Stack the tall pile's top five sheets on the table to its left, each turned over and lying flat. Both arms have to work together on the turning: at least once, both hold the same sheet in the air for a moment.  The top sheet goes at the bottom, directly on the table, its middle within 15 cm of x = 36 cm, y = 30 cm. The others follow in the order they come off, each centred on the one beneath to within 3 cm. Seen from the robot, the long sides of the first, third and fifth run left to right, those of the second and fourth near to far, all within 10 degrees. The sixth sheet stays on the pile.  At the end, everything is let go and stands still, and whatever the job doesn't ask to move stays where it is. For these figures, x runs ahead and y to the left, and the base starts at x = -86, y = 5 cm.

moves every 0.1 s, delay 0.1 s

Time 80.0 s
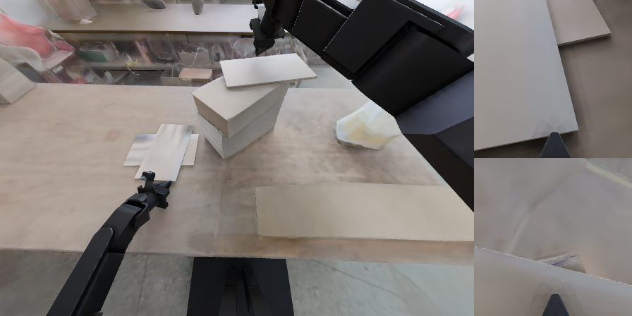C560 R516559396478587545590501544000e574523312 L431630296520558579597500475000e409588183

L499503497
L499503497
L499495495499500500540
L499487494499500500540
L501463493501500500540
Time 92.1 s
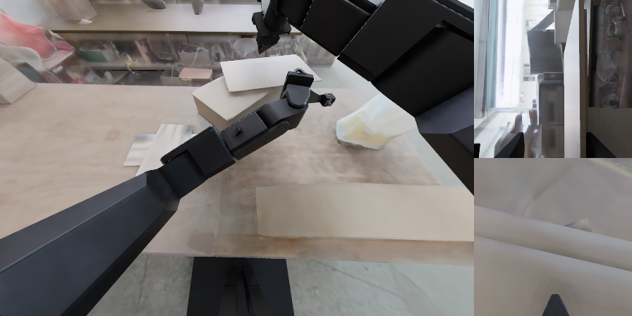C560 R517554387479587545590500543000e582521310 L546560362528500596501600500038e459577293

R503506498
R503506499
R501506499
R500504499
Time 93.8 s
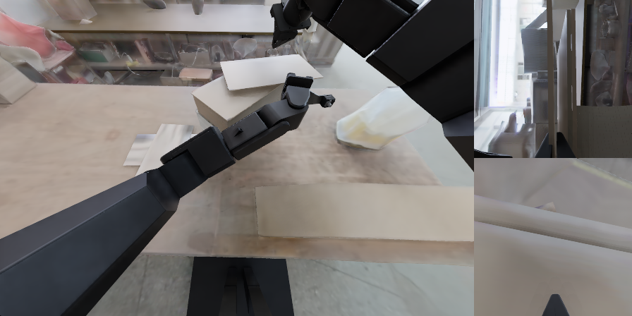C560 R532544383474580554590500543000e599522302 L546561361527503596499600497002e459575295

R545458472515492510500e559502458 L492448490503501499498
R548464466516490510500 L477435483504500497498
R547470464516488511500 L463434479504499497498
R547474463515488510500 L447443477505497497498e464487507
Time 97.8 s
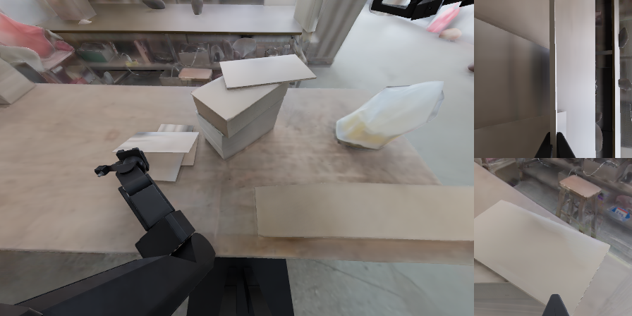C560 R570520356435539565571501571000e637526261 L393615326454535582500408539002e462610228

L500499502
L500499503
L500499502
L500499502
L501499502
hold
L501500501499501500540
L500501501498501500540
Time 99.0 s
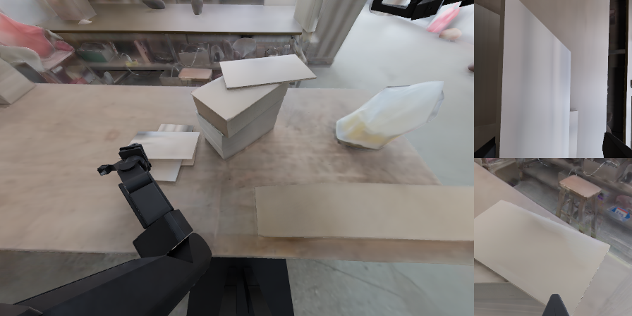C560 R570520356435539565571501571000e637526261 L394618327455541579497411545067e459610228

L498493486494500503500
L499491480498500502500
L498493471
L498494468e495499467
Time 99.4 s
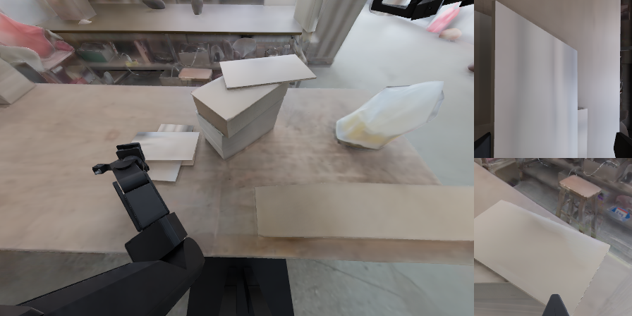C560 R570520356435539565571501571000e637526261 L394617323456547577499414552075e454610225

L499486477501500503500e490499473
L499479487500502507500
L505458495503505511500
L510444493503508514500
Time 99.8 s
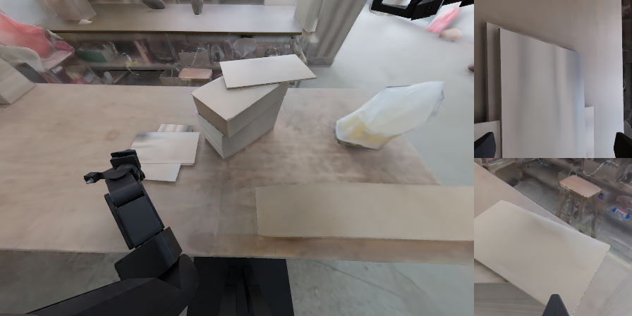C560 R570520356435539565571501571000e637526261 L394614316455545577503415552075e451610215

L517432487504513522500e470494470
L523426484506516530500e464490463
R498501502 L534430482505518535500
R496502503 L542436483505518535500
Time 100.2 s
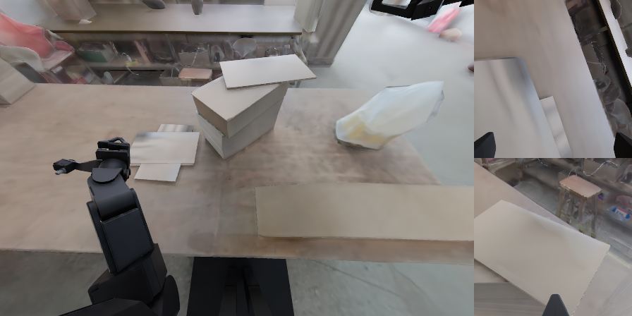C560 R570520356435539565571501571000e637526261 L401591312457528586541421546075e440607206

R491504508498501499500 L549442485505518536500
R484507512 L551446485505517537500
R474508516498500498500 L557453488504516536500
R472511518497501497500 L559455489505514536500e485493495
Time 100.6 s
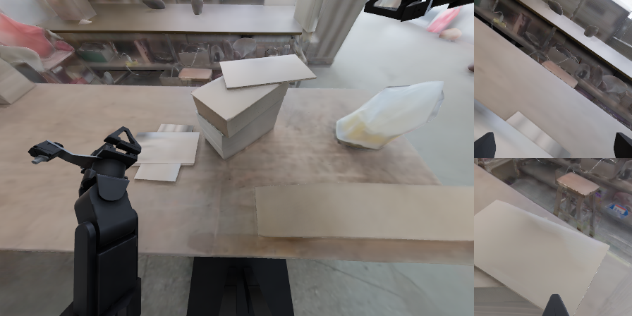C560 R567522359437541566572501569000e635527265 L418570307470503595585456529075e428602195

R466512521496501496500 L565460491505514535500e496499504
R463515525494502494500 L563465491505511535500
R460516526493502494500 L568470495504511534500
R460516526492503494500 L569470498505510534500
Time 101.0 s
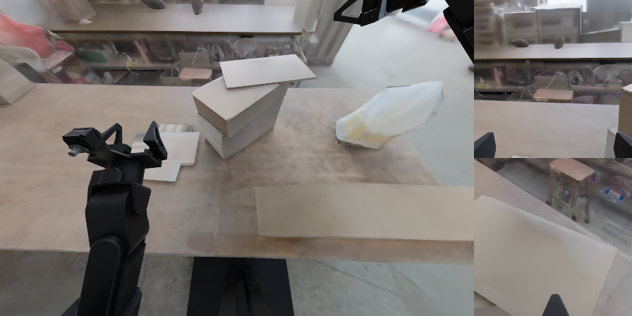C560 R556528368443550566576501565000e627529277 L444557305489489599599512512075e424601197

R462519526491504493500 L569469503507509532500
R462518526491505492500e461499539 L569473505506508531500
R462519525490506492500e458497538 L570478508505508530500
R460520524488505493500 L569479510506508529500
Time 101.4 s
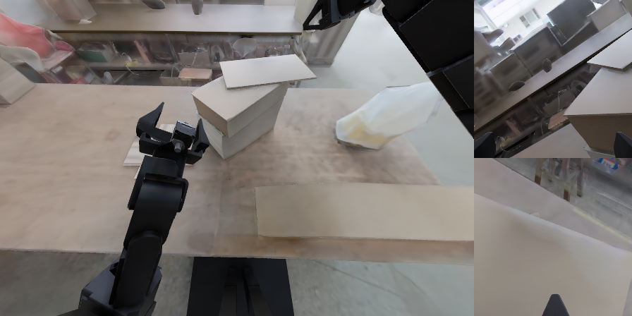C560 R543536379455563562581501558000e614528292 L472550308509486599579562502075e428606215

R464522525488506491500 L569485514505508527500
R467521526488507492500 L570491519504507527500
R467526523487507492500 L568497524504507527500e526487578
R469527523488508492500 L568499527503508526500e526480576
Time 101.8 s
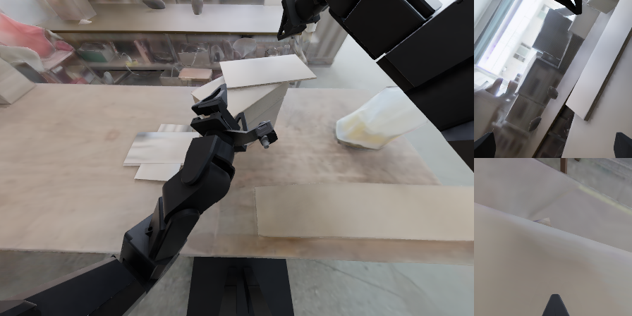C560 R529545387467578553586502551000e596525304 L500547314525489596544590499075e437606244

R474525519490506493500 L563504533503506526500
R478523516492505495500 L563504535503506522500
R487519513496504496500 L559510540502505518500
R490516509498502497500 L556513545501503514500
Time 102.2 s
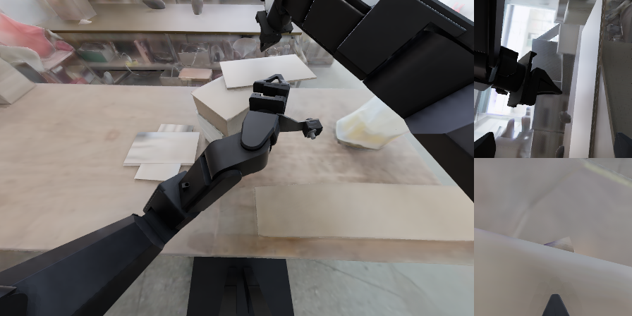C560 R519556394476586545590502544000e579523311 L525550327537497593510599499075e446597269

R493510505 L548518552500501508500
R494508503 L543518556e523473532
R495505501 L527521557499498503500e513474529
R495503500 L517519555499499503500
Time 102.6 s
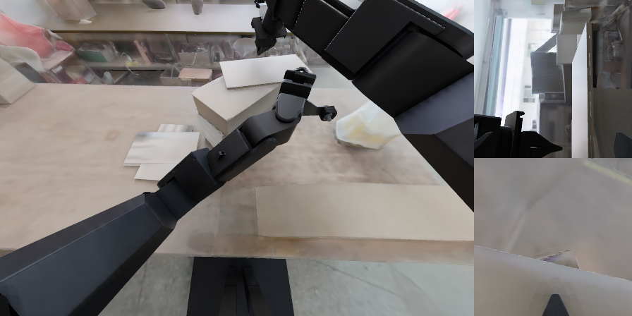C560 R517559396478587544591502542000e575524312 L542556347540499592502600500075e455588282

R496502499 L508511538
R496503499 L505507524
R496502499e498494501 L503497511
R496502499e498494501 L503492504e501492507
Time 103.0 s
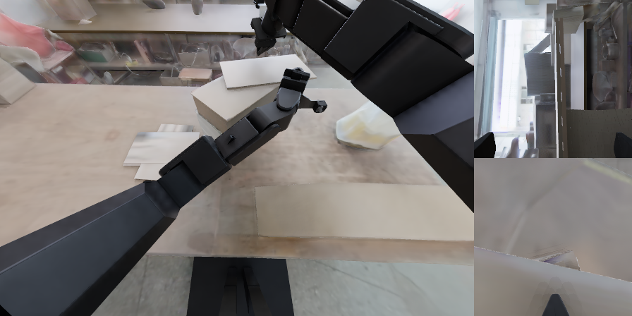C560 R516560396478587544591501542000e574523312 L545564361539502592499600498075e457583288

R498498500 L503489500e500493506
R499494501 L503490499
R498496500 L501494500
R498498500 L501494500
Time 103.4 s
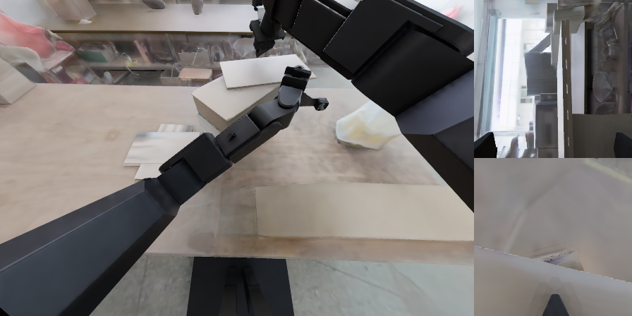C560 R516560396479587544590500543000e574523313 L546562361539501592500600499075e457581289

L501495500
L501495500
L501496499
L501497499
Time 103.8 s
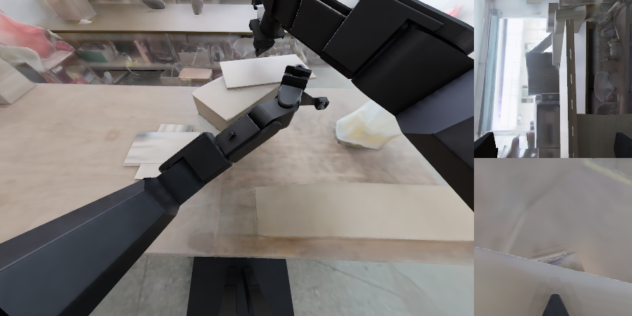C560 R516560396479587544590500543000e573522313 L546561361539501592500600499075e457581290

L501498499
hold
L500499500500500500460
L500499500500500500460
L500499500500500500470
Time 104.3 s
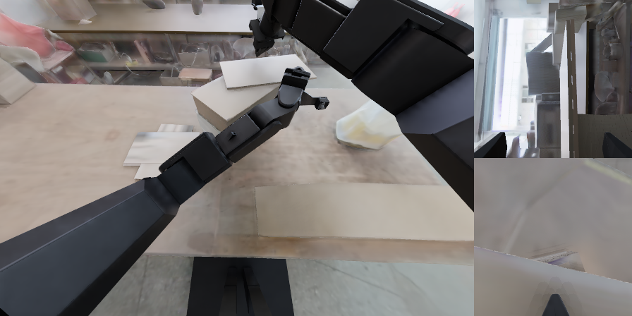C560 R516560396479587544590500543000e573522313 L546561361539500592500600499040e457581290

L500499500500500500491
hold
hold
hold
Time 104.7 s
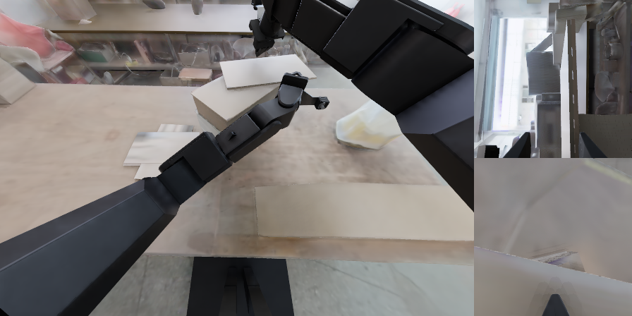C560 R516560396479587544590500543000e573522313 L546561361539500592500600499030e457581290

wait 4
R501505498
R501511497
R501517495
R501522493
R502525491
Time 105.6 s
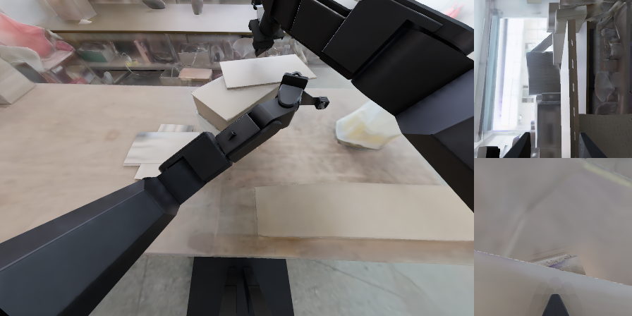C560 R515560396479586545591500542000e574523313 L546561361539500592500600500030e457581290

R506523491
R508515490
R508514487
R508514484
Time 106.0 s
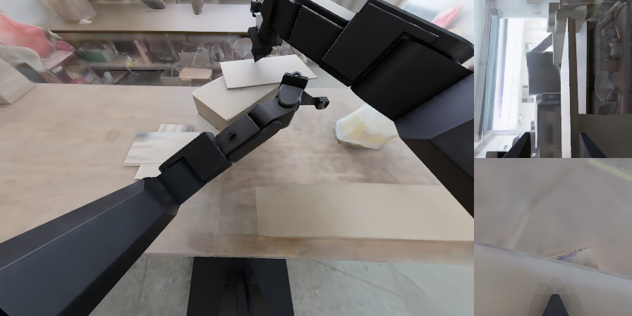C560 R515563394478586546591500542000e575525312 L546561361539500592500600500030e457581290

R508514483
R507514483
R507514484
R506506488
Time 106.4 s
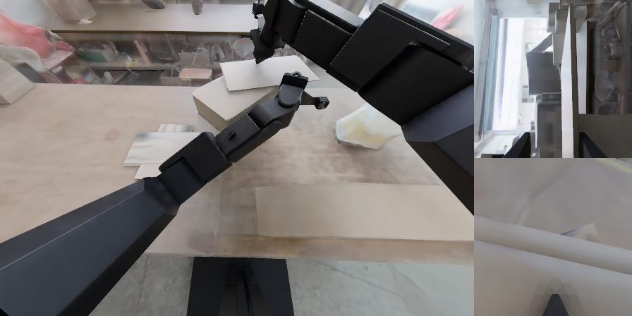C560 R516563390478586546591500542000e579527311 L546561361539500592500600500030e457581290

R505499493
R505486496
R505474498
R504476500
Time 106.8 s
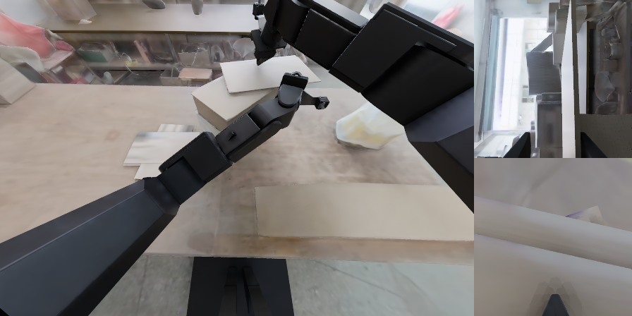C560 R517561387480588543590500543000e581526311 L546561361539500592500600500030e457581290

R503485501
R503498499
R504501498
R504501498
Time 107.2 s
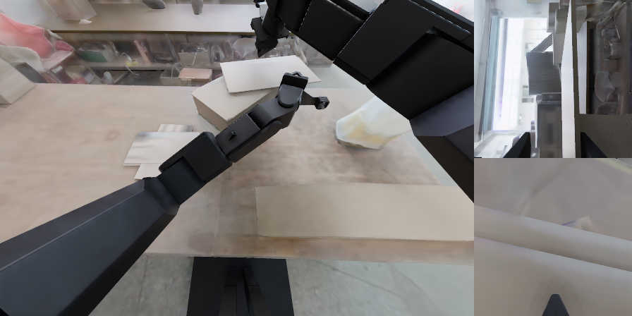C560 R517557388480587544590499543000e581523311 L546561361539500592500600500030e457581290

R504501498e505497499
R504500499e504497499
R505501501
hold
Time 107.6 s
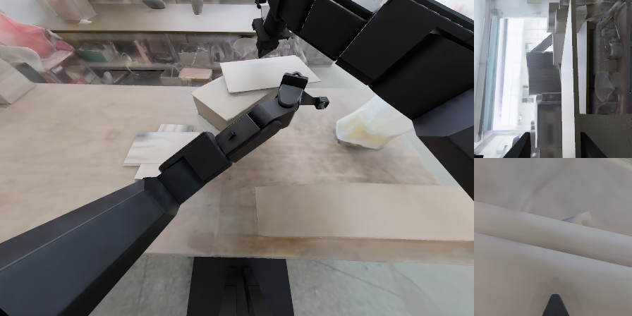C560 R517557387479587544590501543000e582523310 L546561361539500592500600500030e457581290

hold
hold
R502496500500500500540 L500500500500500500469
R504491500500500500540 L500500500500500500469
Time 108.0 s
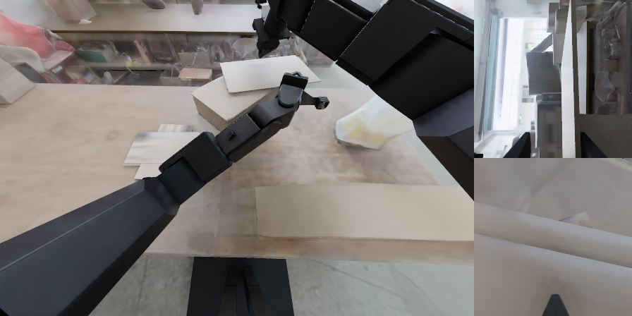C560 R518557387479587544590500543004e582523310 L546561361539500592500600500023e457581290

R510479501500500500540 L500500500500500500484
R515469502501500500531
R523456502502501501518 L499494498e495492507
R528450500501501501508e519466491 L499488497e494489510
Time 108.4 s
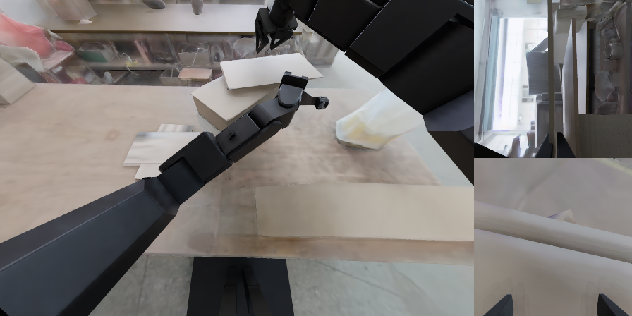C560 R522551387480588543590499543055e585518309 L546561361539501592501600498002e457580290

R537448496e528466486 L496469494503500501498
R546452493503502500500 L494458489
R549468483505504505500 L481444483502501498498
R549476477509506509500 L469437479503501497498
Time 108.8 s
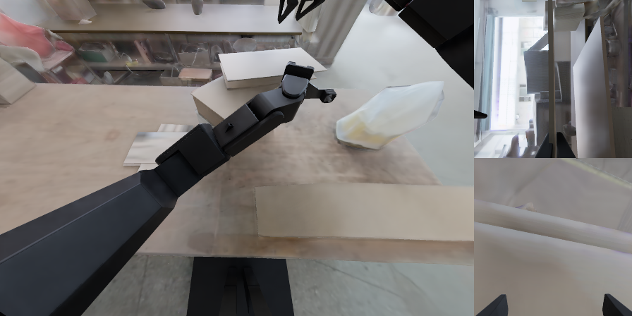C560 R537532385479587546591500541059e596509303 L545553359539504592498600497002e455576294

R543486469514508516500e561516458 L451443478505500497498e462488507
R537500465516511522500e559532454 L442456477504500498498e454492502
R531513461515510522500 L432468480503500499498
R521516461515509525500 L432474480502500496498
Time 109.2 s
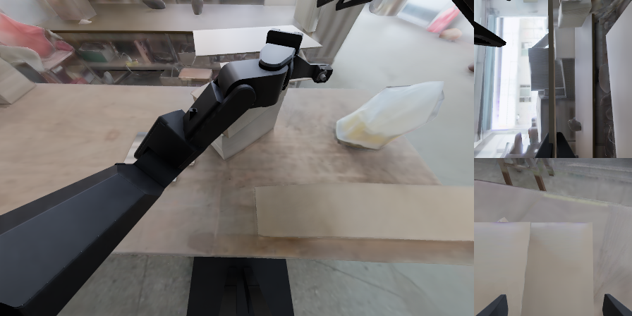C560 R557525375470567568595517525059e619516287 L526536351540503592499600497002e442573295

R515516463514509527500 L429483483498500490498
R514517464512508528500 L429494484493502484498
R513521467510508529500 L426501489488501479498
R512524468509508530500e506564452 L426502490485501476498
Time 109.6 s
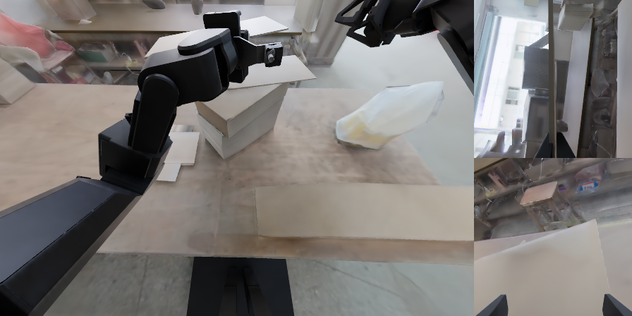C560 R566532362459532585581555518059e631540266 L497530344546505589520597484002e421578283

R508529470506506531500e497567453 L424503495483500473498
R503531472503504534500 L424507497481500472498
R495534478500503535500 L424514502478498472498
R493538482497503535500 L426519506475498472498
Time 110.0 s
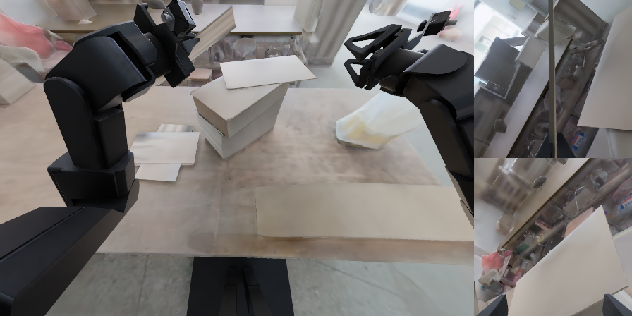C560 R569542352458510590555582517059e630562251 L474530339554506584551577461002e408583267

R487542491492502535500e451572477 L429523509473497472498
R483544499488501534500e438571485 L430524511472497473498
R477537518489502529500 L435528511471497474498
R479537533489503520500 L436530512470496475498
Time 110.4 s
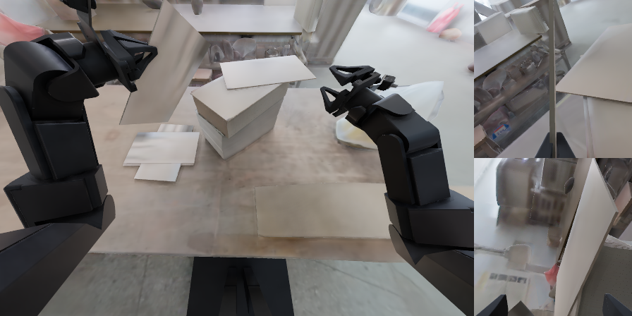C560 R561555349457499590513599508059e613586243 L449536340561512578573530438002e398584253

R486524538492501510500e459519528 L441533511470497475498
R488510537497500505500e465512530 L442534513470496476498
R493501533499501505500 L445538513468495476498
R498504530 L448540513468495476498
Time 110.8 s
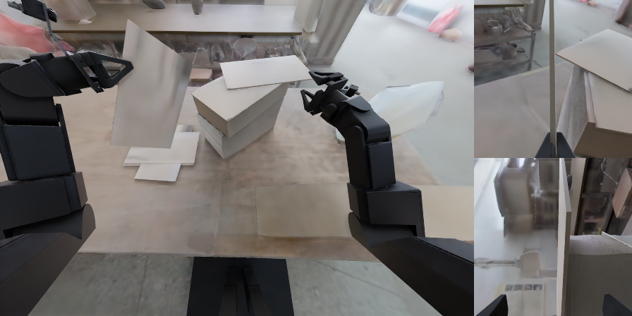C560 R555562362458500591500600500059e598594252 L426547344568520571573467440002e391581246

R496505525 L452545513467495477498
R493506520e483502516 L453549514467494478498e487486497
R493506514e484504510 L458554514468494479498e487485500
R495504510499500503500 L461563514466494482498
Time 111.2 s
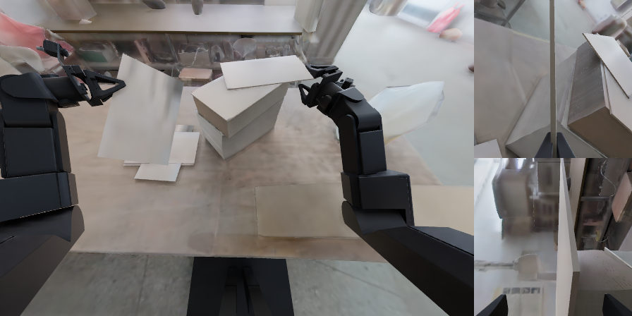C560 R554563369457501590502600500059e596593258 L412561348572526564558427464002e389578245

R501502507 L470566515473495484498
R501502505 L476568515480496488498
R500502504 L486573512486497491498e506499517
R500501503 L492576510490497493498e508499519
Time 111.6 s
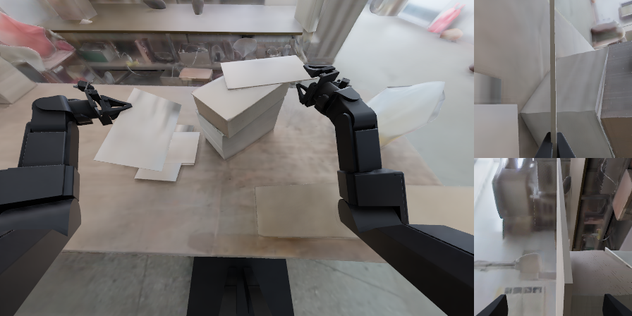C560 R553564370457501590501600499059e594593259 L401585353575532558544411492002e388576249

R500501503 L494570504492498497498
R499500502 L497559504494498497498
L500540502496498498498
L499528501496498499498
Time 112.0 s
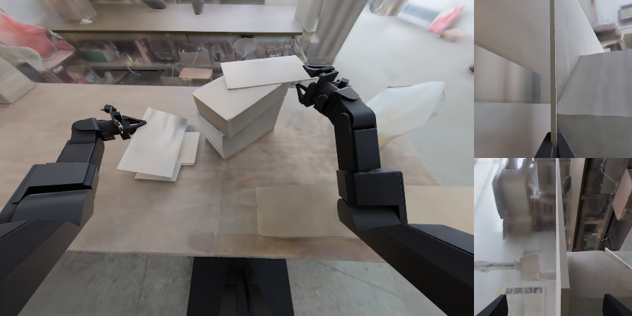C560 R553564370457501590500600499059e593593260 L399609355575531558539408499002e391576257

L499515499
L500507500
L503503500
L503503500
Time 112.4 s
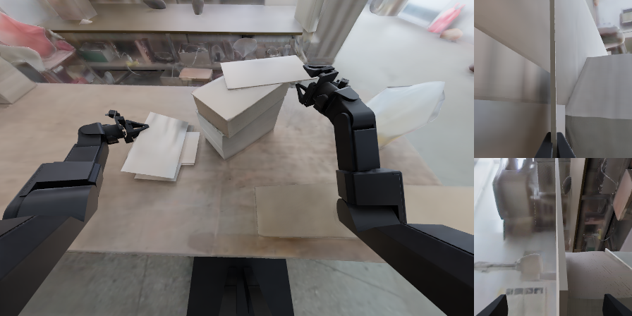C560 R553564371458501591500600499059e593593260 L399612355575532558540408500002e392576259

L503503499
L503504499
L503503500
L502503499
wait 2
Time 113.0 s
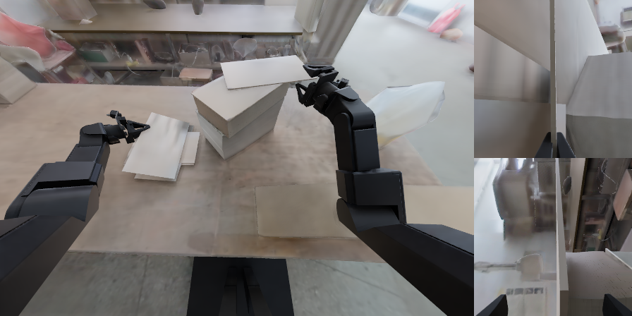C560 R553564371458501591500600499059e593593260 L400613355575533557540408500002e393576259

hold
R500500500500500500460 L499501499500500500540
R500500500500500500460 L499501499500500500540
R500500500500500500460 L499500500500500500540
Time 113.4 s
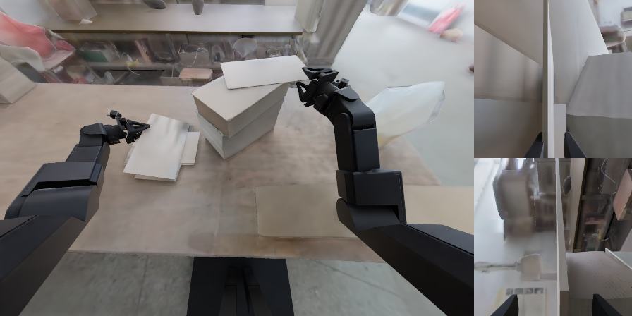C560 R553564371458501591500600499025e593593260 L399613355575533557540408500032e393576259

R500500500500500500474 L500499500500500500540
R500500500500500500492 L500499500500500500531
L500498500500500500515
hold
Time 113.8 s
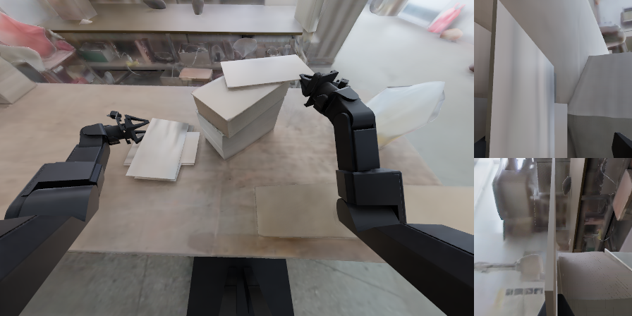C560 R553564371458501591500600499002e593593260 L399613355575533557540408500075e393576259

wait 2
L500498501
L500498501
L501499500501500502500
L501499500501500504500
L502499499500501505500
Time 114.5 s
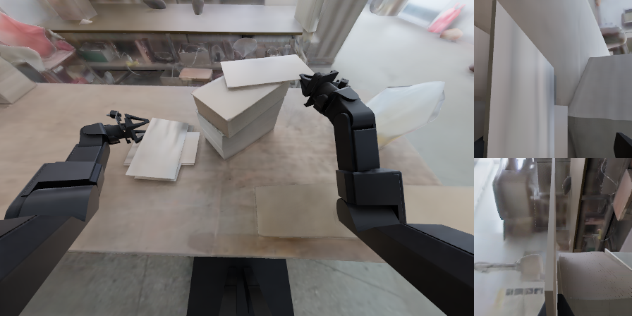C560 R553564371458501591500600499002e593593260 L400612356574533558542409499075e393576258

R498494499 L499504497499500507500
R497488498 L495504497500498508500
R491470495 L484501498500495506500e488491491
R486456491 L476500498499493505500e487489493
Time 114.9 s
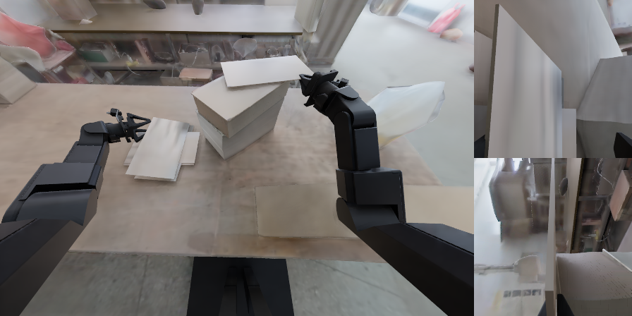C560 R553564371459504591501600496002e592593261 L400613356570539560548412500075e392576257

R471440488504499501498e480494527 L467500498498491504500
R460433486505499500498e470492536 L465500499500490501500
R448433485507496496498 L478497495500493500500
R446438485507495490498 L489494491498496500500
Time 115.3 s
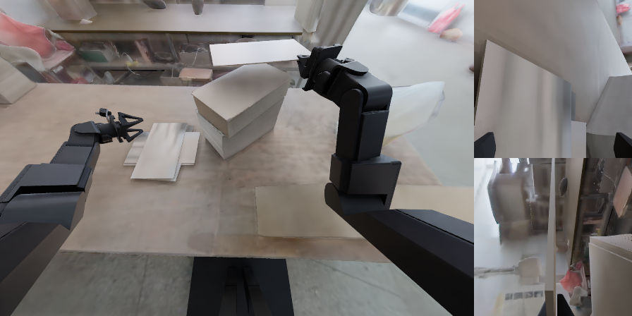C560 R542546368459505591501600495002e585590272 L390613357562541566550414506075e388573254

R441448486507493484498 L503477484
R435451486508490481498 L510464480503500501500
R434458488508490478498 L520450473510500503500
R434461490508490476498 L528442470515499504500
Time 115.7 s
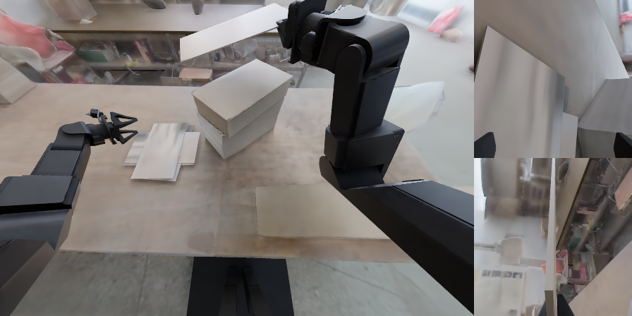C560 R521527364453509588524597502002e580575290 L391605350559541569549414510075e385574243

R431469491508488475498 L540441468523497508500
R432474494508488474498 L545441470530494510500e515522446
R434484498507489474498e478435531 L549447470532492515500e525528453
R433486500508489475498e471435525 L552452474533489515500
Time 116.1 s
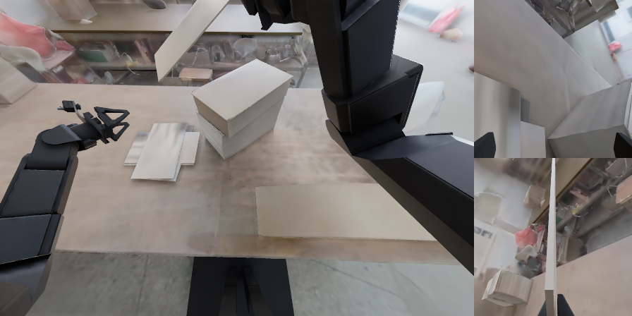C560 R494514361444516581553582520002e575550306 L402584340545524586562422489075e386579222

R430494500507489477498 L551455475528488519500
R433498504507491477498 L547455477525485521500
R445503507505494482498 L547457480522484523500
R455507509504496486498 L550462482518484524500
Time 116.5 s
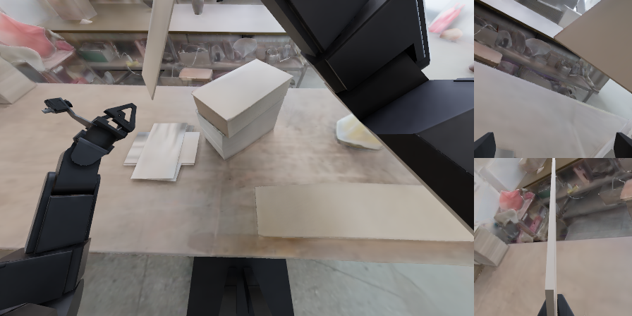C560 R467509359437524574569560539002e563527314 L416568332517499599588456484075e398590212

R472510508502498491498 L549465485513484524500
R484508508501500494498 L548465488510483524500
R495504505501500497498 L546463494507482525500e542525538
R500502503 L545467497503481524500e548523544
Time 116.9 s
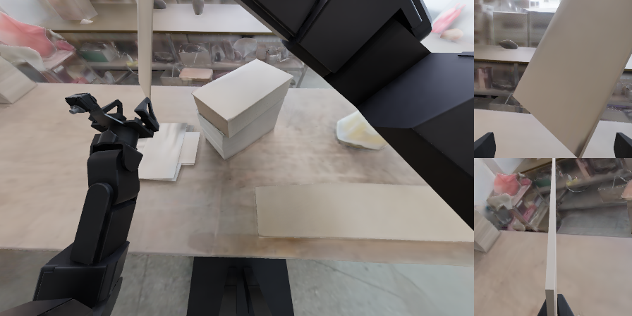C560 R455511361436528572573552544002e554519315 L431556327489486598599501511075e411599218

R501502502 L541471503498480522500
R501502502 L539474508493481522500
R502502502 L532473525492484519500
R502501501 L526476540491486516500
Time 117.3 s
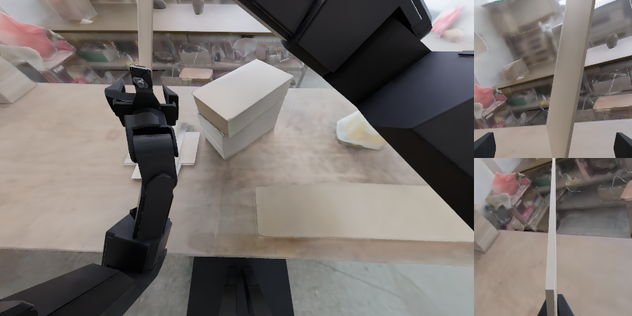C560 R455511361437528572573551544002e554519315 L445545327463484592583538540075e428605237

L507488546495492510500
L493499544
L481511533497498501500
L480508528498498502500
